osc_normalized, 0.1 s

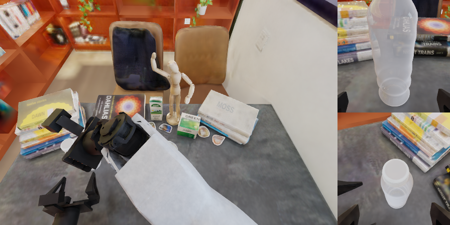R 463 201 229, 23 75 -63, 96 -29 0, 70. L 411 253 93, 98 11 -19, 11 -99 0, 89. Camera 286 -26 606, 60 -3 -80, -3 -100 1

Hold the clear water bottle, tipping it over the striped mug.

[0.002, 0.016, 0.010, 0.004, -0.007, -0.013, -0.51, -0.002, 0.001, -0.007, 0.006, -0.008, 0.008, -0.98]
